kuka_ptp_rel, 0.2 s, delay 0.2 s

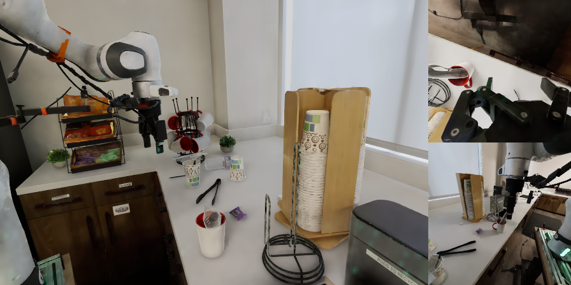R joints 5 -22 15 -139 6 116 12, 393 150 302, -4 -1 -100, -6 100 -1, 89. Camera 139 -556 519, 55 79 -27, 81 -59 -6

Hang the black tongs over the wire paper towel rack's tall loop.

PTP_REL {A1 0.04, A2 3.37, A3 0.14, A4 1.62, A5 -0.83, A6 2.36, A7 -1.36}
